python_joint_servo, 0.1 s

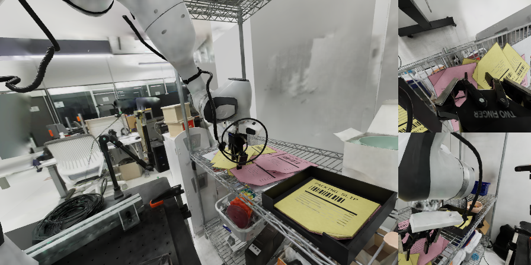R joints 11 43 6 -107 23 155 8, 622 208 49, 6 26 -96, 24 93 27, 56. Camera 308 -266 342, 32 92 -23, 92 -36 -16
arm.servo_j([0.186, 0.752, 0.105, -1.873, 0.408, 2.710, 0.142])
arm.gripper.move(0.056)

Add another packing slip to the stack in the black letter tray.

arm.servo_j([0.205, 0.803, 0.094, -1.820, 0.399, 2.719, 0.163])
